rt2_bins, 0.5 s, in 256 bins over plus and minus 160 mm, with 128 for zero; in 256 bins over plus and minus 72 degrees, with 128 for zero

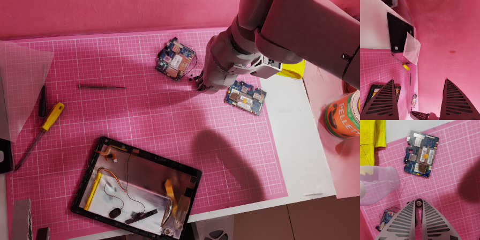R 602 -100 25, 3 6 -100, -96 28 -1, 14. L 360 254 180, 93 -2 -36, 36 -1 93, 119. Camera 370 124 739, 21 -21 -96, -16 -97 18

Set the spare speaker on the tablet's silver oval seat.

0 128 127 137 128 128 128 233 128 128 128 128 128 128 2
